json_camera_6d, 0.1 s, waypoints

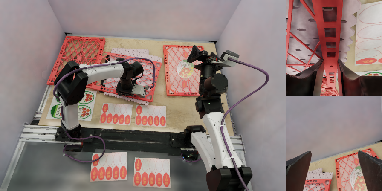R 261 -190 668, 17 -97 20, 93 22 29, 89. L -127 -19 921, -3 47 88, -25 85 -46, 25. Camera 867, 2 -46 -89
{"right": {"position": [0.261, -0.190, 0.668], "rotation": [0.325, -0.136, -0.936, 0.931, 0.222, 0.291], "gripper": 0.089}, "left": {"position": [-0.127, -0.019, 0.921], "rotation": [0.968, 0.233, -0.089, -0.247, 0.851, -0.463], "gripper": 0.025}}

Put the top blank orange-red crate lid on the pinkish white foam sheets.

{"right": {"position": [0.261, -0.190, 0.668], "rotation": [0.325, -0.135, -0.936, 0.931, 0.221, 0.291], "gripper": 0.089}, "left": {"position": [-0.137, -0.024, 0.933], "rotation": [0.991, 0.131, -0.027, -0.128, 0.864, -0.488], "gripper": 0.007}}
